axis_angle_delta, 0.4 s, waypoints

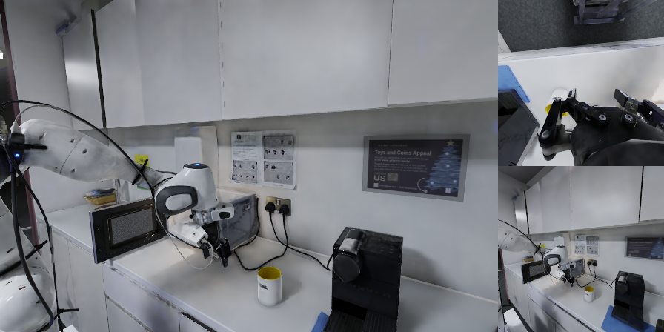R 429 -240 152, 18 0 -98, 7 100 2, 88. Camera -96 -779 574, 80 59 -13, 59 -80 -2

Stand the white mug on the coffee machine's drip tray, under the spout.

position: 4.2 -5.7 -1.7; rotation: 0.39 -0.90 -0.20 12.6
